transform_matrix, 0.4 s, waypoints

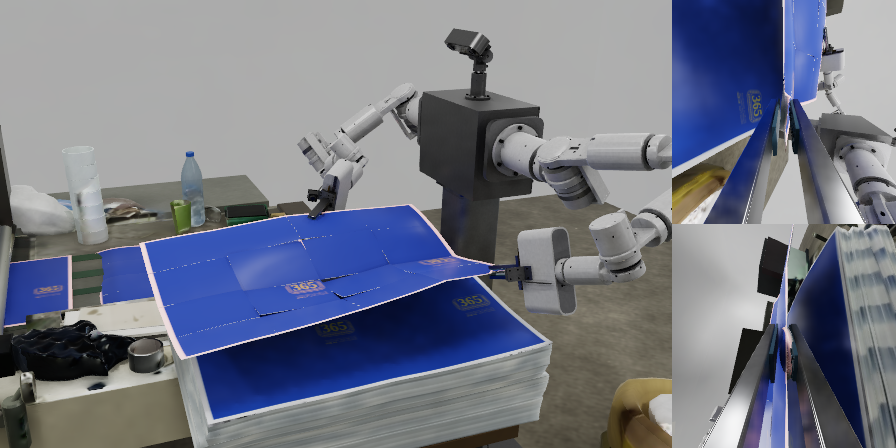R 486 71 347, 68 71 -19, 6 -31 -95, 9. L 221 485 335, 20 -91 -36, -1 -37 93, 9. Camera 985 1615 924, -32 -88 -34, -94 34 0
right matrix: 0.733 0.062 0.677 0.486 -0.631 -0.309 0.712 0.071 0.253 -0.949 -0.187 0.347; gripper: 0.009
left matrix: 0.981 -0.011 0.195 0.221 0.178 -0.370 -0.912 0.485 0.082 0.929 -0.361 0.335; gripper: 0.009

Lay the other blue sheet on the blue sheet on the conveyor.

right matrix: 0.731 0.068 0.679 0.504 -0.631 -0.314 0.710 0.053 0.262 -0.947 -0.186 0.352; gripper: 0.000
left matrix: 0.981 -0.018 0.193 0.241 0.172 -0.370 -0.913 0.468 0.088 0.929 -0.360 0.336; gripper: 0.000
